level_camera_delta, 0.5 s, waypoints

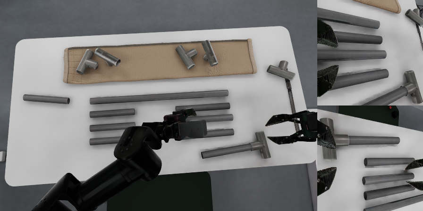R 419 759 79, -54 84 -4, -7 0 100, 38. L 158 799 122, 61 75 24, 10 24 -97, 38. Camera 842, 3 97 22, 100 -3 0

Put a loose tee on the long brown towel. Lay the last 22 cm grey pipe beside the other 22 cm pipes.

R498501494500499499520 L530472446487496490515
